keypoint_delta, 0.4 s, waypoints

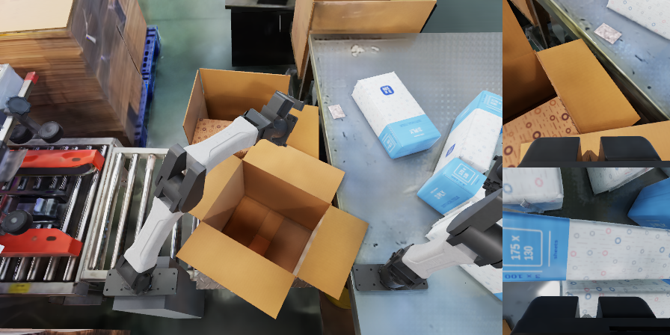R 595 697 272, 21 97 -8, 75 -22 -63, 0. L 109 820 546, 47 74 48, 79 -10 -60, 0. Camera 1212, 0 88 48, 100 0 0

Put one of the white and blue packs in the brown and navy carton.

R493494485500499491499497491
